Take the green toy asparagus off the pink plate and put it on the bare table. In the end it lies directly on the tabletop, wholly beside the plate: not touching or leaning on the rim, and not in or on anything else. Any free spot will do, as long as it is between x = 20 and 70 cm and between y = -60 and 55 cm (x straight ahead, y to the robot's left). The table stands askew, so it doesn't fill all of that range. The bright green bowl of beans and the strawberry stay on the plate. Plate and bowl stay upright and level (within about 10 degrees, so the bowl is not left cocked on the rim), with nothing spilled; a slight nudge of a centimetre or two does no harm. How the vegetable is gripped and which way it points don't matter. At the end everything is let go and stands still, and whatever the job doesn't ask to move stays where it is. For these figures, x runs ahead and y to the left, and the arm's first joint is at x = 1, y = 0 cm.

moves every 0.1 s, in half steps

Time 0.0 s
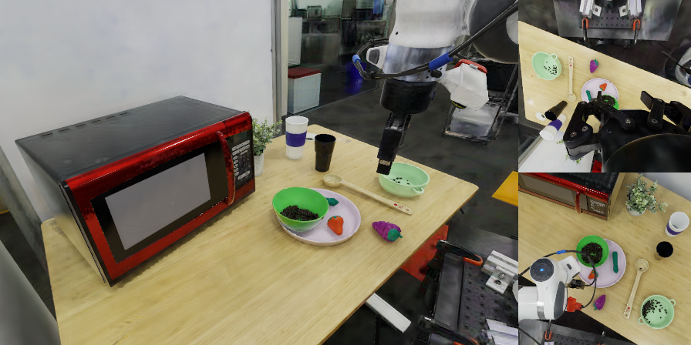C532 R560571369505600509448510415087e661470313

R498512526498498502490
R497526551497496505490
R497538577494492507482
R497548596494490507491
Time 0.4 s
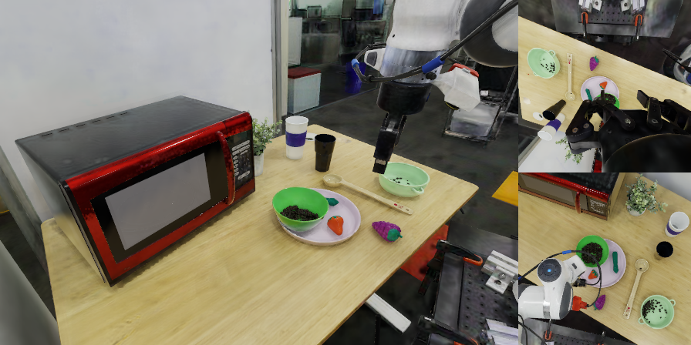C532 R559574374501600507448506415071e659469316

R500552602494490507492
R498554604495488505491
R496554602495488505490
R494552603495488505492
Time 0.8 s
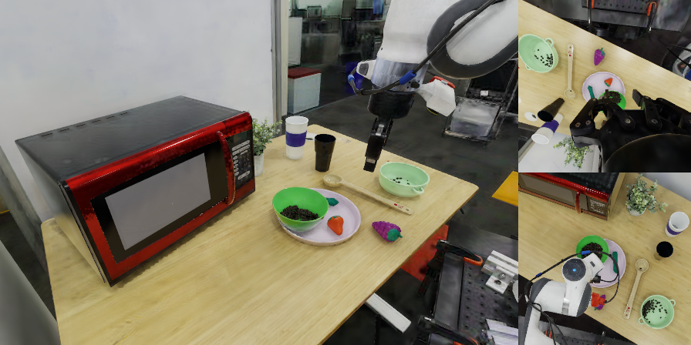C532 R560582387496600504451501413057e652467322

R493536580497490503500
R490536582497490503490
R486540583497490505490
R486546591494490507493
